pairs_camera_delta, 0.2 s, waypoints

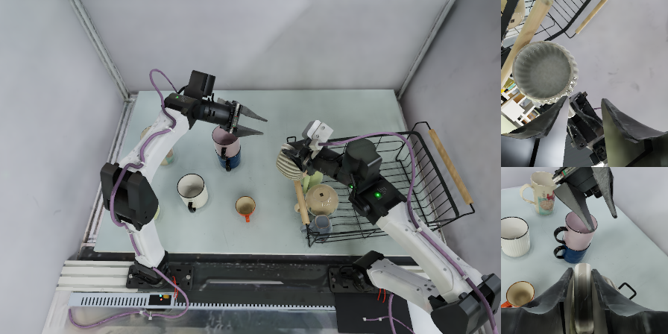R 96 -48 768, -80 -46 39, 56 -80 20, 15. L 25 -113 833, 91 16 37, 27 -93 -26, 31. Camera 966, -3 -51 -86

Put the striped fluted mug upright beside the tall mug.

R: position x=-8 y=-18 z=-37 rotation rx=+7.2 ry=-6.2 rz=+3.3 grip=-15 | L: position x=+10 y=-6 z=-38 rotation rx=+0.3 ry=+4.9 rz=-1.1 grip=+1
